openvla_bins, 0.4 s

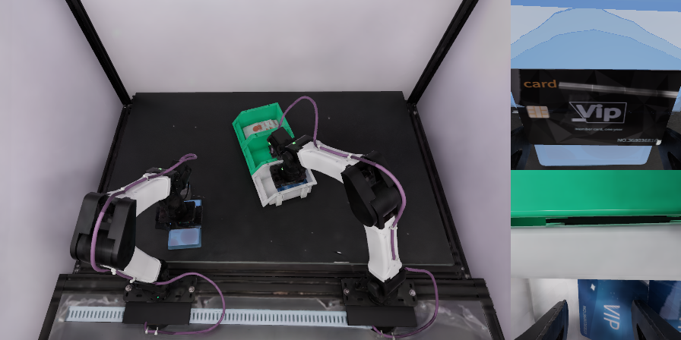R 91 39 1060, -12 38 92, 95 -23 22, 41. L -224 175 999, 3 61 79, 100 -7 1, 85. Camera 970, -2 -51 -86

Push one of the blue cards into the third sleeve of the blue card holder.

127 126 128 129 127 128 141 127 123 131 128 128 128 235
